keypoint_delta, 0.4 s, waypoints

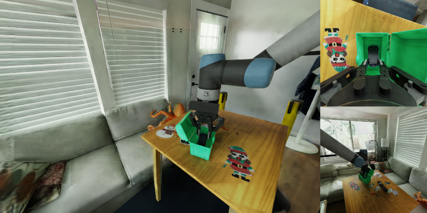R 169 291 412, 0 100 0, -85 -1 52, 28. Camera 356, -2 36 93, 100 5 0

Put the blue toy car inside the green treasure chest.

R500501499514499493489499509
